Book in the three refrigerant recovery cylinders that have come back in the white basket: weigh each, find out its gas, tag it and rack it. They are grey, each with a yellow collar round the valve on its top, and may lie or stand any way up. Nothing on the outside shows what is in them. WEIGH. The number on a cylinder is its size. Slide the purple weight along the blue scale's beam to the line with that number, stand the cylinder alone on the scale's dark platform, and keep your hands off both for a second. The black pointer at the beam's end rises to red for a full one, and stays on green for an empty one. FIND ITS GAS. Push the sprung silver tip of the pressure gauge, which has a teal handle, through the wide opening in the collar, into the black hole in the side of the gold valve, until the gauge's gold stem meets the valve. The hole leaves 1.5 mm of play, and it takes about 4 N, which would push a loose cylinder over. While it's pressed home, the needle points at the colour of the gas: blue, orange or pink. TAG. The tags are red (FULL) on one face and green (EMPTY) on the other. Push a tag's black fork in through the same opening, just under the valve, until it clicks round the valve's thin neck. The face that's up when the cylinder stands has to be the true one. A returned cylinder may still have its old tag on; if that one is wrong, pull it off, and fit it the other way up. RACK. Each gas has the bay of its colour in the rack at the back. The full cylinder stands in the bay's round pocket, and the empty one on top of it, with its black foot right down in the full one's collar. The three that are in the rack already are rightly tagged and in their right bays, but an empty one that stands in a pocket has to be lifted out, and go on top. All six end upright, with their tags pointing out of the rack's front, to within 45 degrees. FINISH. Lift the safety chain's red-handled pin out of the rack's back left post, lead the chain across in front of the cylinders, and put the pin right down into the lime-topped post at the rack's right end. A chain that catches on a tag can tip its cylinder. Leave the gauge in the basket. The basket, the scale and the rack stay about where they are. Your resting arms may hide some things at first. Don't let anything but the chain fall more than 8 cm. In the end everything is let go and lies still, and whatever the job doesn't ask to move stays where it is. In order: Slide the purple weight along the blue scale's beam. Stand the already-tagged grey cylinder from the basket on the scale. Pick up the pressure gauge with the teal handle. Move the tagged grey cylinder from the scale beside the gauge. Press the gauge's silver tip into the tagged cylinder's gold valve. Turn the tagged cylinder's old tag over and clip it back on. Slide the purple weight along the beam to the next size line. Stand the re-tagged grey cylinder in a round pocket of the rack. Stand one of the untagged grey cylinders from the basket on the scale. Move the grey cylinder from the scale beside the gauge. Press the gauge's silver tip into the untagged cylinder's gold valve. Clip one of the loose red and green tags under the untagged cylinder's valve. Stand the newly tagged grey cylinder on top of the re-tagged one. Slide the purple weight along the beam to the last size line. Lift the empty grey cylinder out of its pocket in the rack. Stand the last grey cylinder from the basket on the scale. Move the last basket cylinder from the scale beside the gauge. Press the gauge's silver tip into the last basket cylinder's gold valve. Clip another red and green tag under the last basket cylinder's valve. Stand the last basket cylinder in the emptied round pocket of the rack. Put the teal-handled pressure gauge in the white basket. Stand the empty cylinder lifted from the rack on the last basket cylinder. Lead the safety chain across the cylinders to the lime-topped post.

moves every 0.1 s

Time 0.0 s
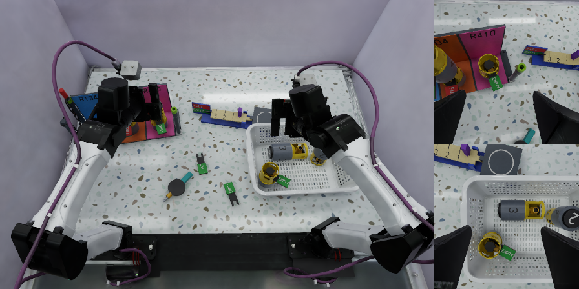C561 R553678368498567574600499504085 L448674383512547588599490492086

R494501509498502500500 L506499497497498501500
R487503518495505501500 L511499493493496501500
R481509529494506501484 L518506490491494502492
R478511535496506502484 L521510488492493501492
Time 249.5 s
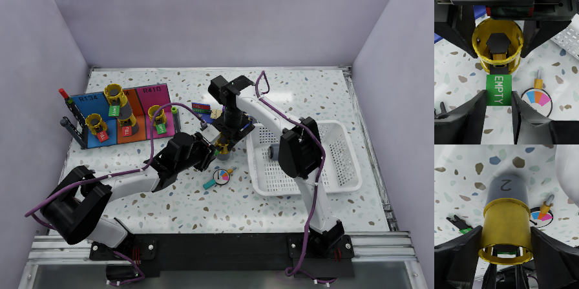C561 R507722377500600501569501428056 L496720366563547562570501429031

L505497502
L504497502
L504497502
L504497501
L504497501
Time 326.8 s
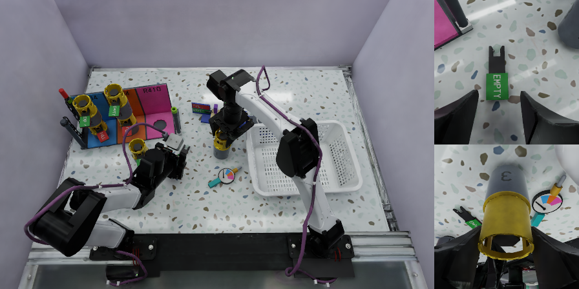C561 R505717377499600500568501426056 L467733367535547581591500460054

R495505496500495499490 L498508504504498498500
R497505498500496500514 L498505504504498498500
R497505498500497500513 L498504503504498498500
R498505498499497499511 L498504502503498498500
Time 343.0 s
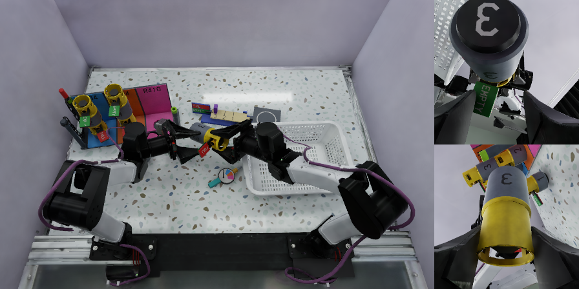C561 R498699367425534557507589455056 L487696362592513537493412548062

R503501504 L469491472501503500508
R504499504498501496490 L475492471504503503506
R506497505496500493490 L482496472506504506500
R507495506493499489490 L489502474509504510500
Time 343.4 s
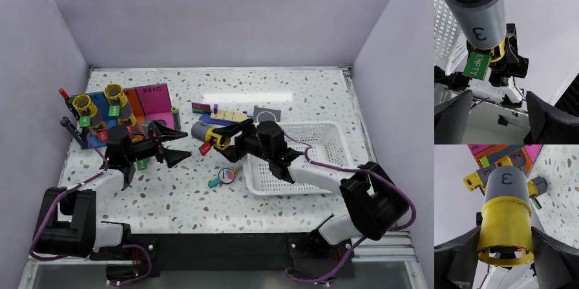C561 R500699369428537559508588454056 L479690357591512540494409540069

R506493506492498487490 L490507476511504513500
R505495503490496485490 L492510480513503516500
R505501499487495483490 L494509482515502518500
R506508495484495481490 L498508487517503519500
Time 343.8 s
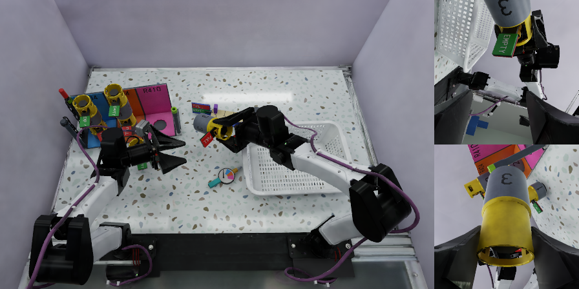C561 R501692373432546557517586451056 L476691351590518540507404527069

R507513493483494479490 L501506492519502520500
R507518492481494478490 L504507497520502521500
R508524493479495476490 L506509499519502522500
R509530492477495474490 L508508500520503522500
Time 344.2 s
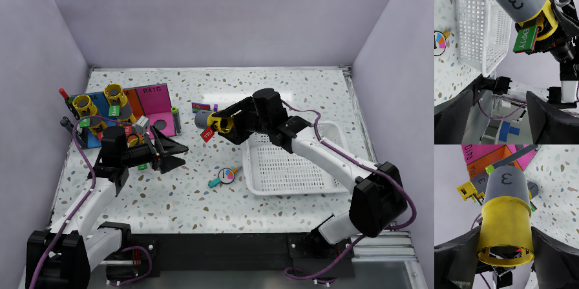C561 R501688375438559552530579446056 L477693350586527543525404510069

R511533490476495473490 L508507503520503522500
R512533487476495472490 L509507504521503522505
R512532484476495472490 L509507505521503522505
R513531482475495471490 L509507507521503522505
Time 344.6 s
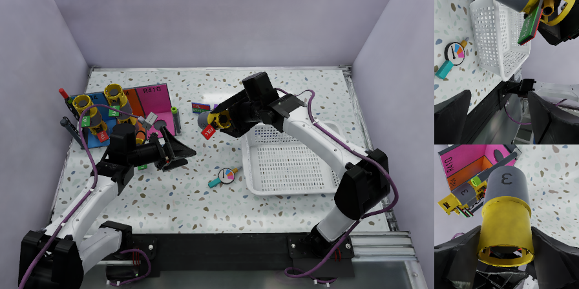C561 R502688378449575543544565438056 L481695350582536545543410492073

R514531480475494471490 L509505508521503523500
R515532478474494470490 L509504510521504523500
R516534473473494470490 L509505511521505523500
R516535470472494469490 L508508511520505523500
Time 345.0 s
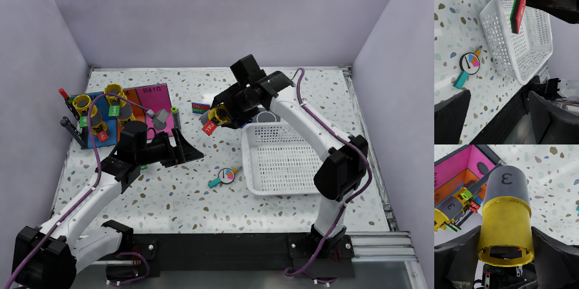C561 R502689382464587534555550433056 L485697351577543548559424473074

R518535466471493469490 L508509511519505524500
R520535465473494471490 L507507510519506524500
R522535463475494472490 L507505511519506523500
R524537461476495474490 L505504511519506523505
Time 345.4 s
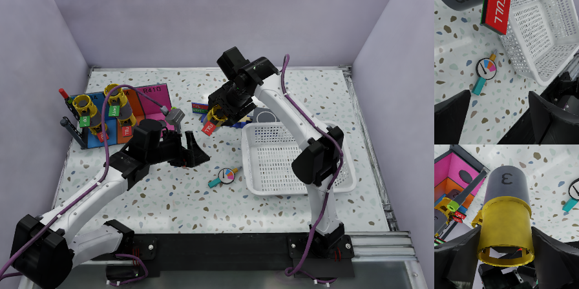C561 R501692384477594525563534430056 L488699353571550550570443458075

R524538461477495475490 L505505510519507523505
R523545464477496477490 L504504509518507523500
R522549465477496478490 L503502509517507521500
R521547466478496480490 L501500508514506518500
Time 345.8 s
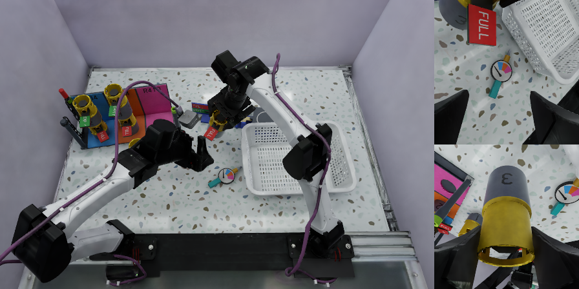C561 R502699383486597519566523429056 L490701354565556552575464445079

R520543466480496482490 L500499507513506517500
R519538466481496484490 L500499506512506515500
R519535465482496485490 L501498505511506514500
R519535465482496485490 L501498504509505512500
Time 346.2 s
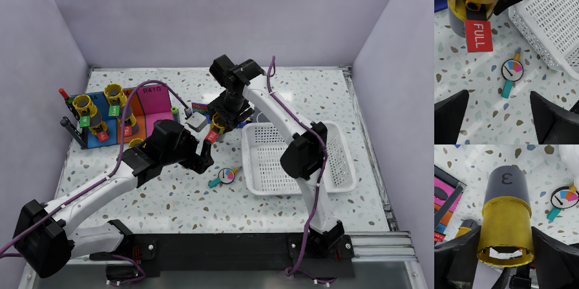C561 R503704383489598516567519428056 L490702355560559554575480438079

R519535466482496486490 L501497504508504511500
R518533466483496486490 L501497504508504511500
R518534466483496487490 L501497503508505511500
R519533466483497487490 L501497503508505511500
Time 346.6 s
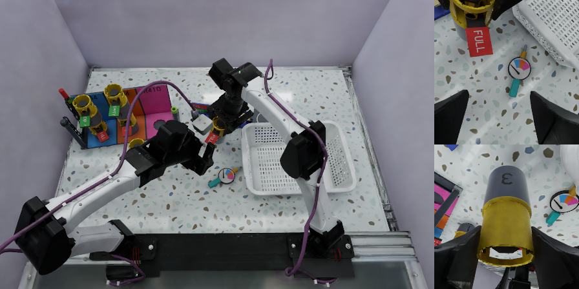C561 R503708383490598515568518429056 L490702355557561555574491434079

R519530466483497487490 L501497503507504509500
R519524466484497487490 L501496503506503507500
R519520466485497488490 L501496503504502504500
R519520465484497488490 L502495503503501503500
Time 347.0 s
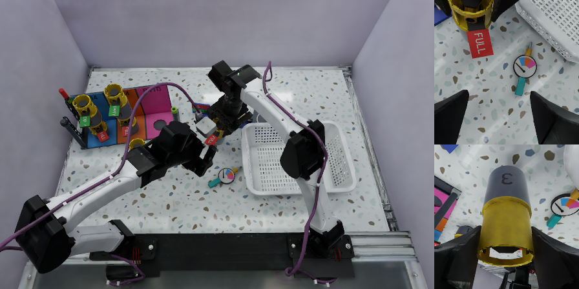C561 R502710384490598515568518429056 L490702355555562556573498431079

R520520464484497487490 L503495503502501502500
R521518464484497487490 L503495502
R520517464484497487490 L503495502
R520515466485497488490 L501498500
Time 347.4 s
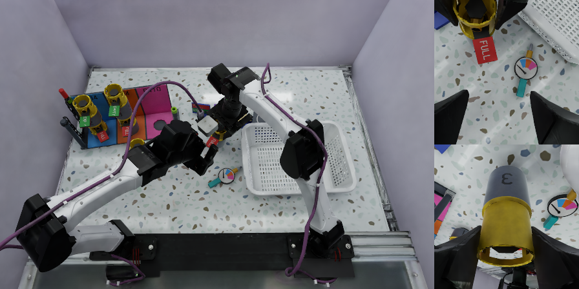C561 R503712382492599512569514429056 L490701356555562557572500431079

R518511470486498490490
R517510475488499491490
R515507481490500492490
R513505484492500494490
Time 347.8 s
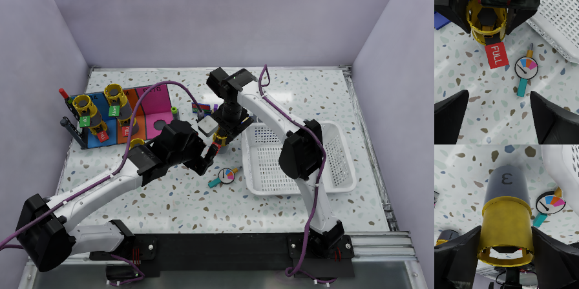C561 R505714378497600506571507430056 L490701356554562557572500431079

R511502487493500495490
R508499491496500497490
R506498494497500498490
R503498498
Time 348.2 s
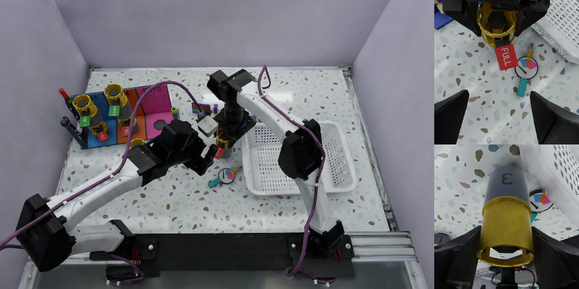C561 R507715375500600501571500430056 L490701356554562557572500431079

R501498500
R500498502
R499498503
R498498503
R498498503
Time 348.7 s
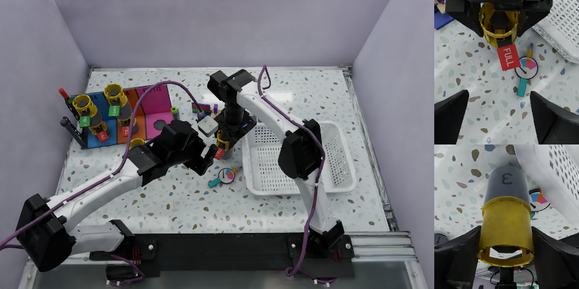C561 R507715374501600500571499430056 L490701356554562557572500431079

R498498502
R499498502
R499499501
R499499501
hold
R499504501
R500509501
R500512502
